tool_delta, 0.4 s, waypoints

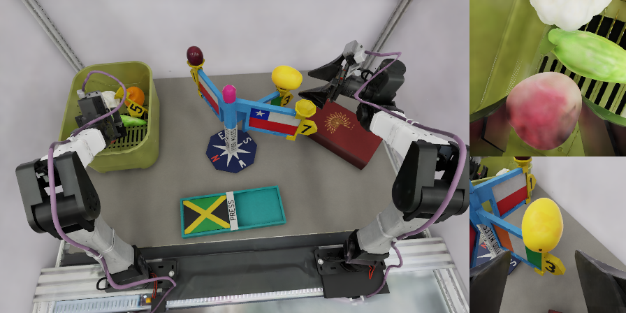R 211 549 518, -91 -1 42, 42 0 91, 83. L -456 736 459, -47 67 57, 86 20 47, 73. Camera 816, -1 89 45, 100 1 0

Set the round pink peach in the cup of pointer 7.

R500500500500500500501 L497499500500499500460
